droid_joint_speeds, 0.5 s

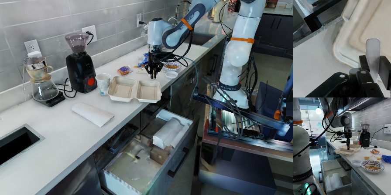R joints 2 -4 12 -142 1 139 59, 462 116 82, 2 1 -100, 72 69 2, 15. Camera 173 1139 630, 26 -79 -56, -95 -31 0

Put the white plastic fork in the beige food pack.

[0.19, 0.29, 0.19, 0.24, -0.13, 0.03, 1.11, 1.00]
